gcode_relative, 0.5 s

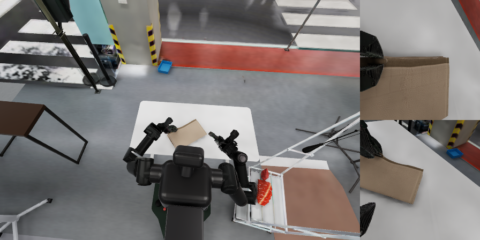R 377 -195 237, 60 35 -72, -38 -67 -64, 75. L 526 106 40, 40 -60 -69, -82 -57 1, 9. Camera -181 28 1422, 50 3 -86, 9 -100 1

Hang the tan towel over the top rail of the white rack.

T1 G91 G1 X0.0 Y0.0 Z0.0 A0.0 B0.0 C0.0 S74.0
T2 G91 G1 X-0.8 Y-22.2 Z0.0 A-0.1 B-0.2 C-2.5 S0.0
